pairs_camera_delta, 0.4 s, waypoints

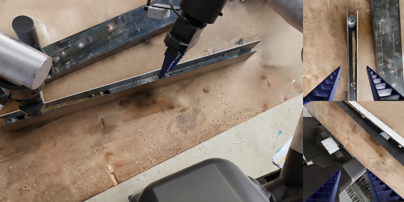R 39 -79 683, -44 67 59, 44 -41 80, 60. L -314 -6 721, -29 26 92, -30 -94 17, 59. Camera 891, 0 -18 -98

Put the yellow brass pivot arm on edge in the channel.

done
